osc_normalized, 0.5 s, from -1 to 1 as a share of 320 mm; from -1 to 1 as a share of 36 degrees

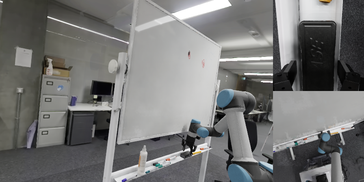R 575 -167 35, 13 0 -99, -99 -2 -13, 57. Camera -117 1057 576, 78 -62 -5, -61 -78 14

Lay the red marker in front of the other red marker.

[-0.045, -0.316, 0.051, 0.005, -0.031, -0.108, -0.21]
